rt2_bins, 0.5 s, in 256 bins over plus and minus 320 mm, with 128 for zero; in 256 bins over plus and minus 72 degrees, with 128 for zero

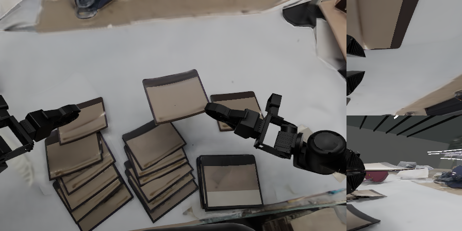R 437 -148 165, 58 81 -4, 1 -6 -100, 2. L 511 286 116, 60 -60 -54, 16 -57 81, 21. Camera 149 4 720, 45 -6 -89, -14 -99 0

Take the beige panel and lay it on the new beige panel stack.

0 128 128 128 128 128 128 255 128 149 122 141 134 128 195
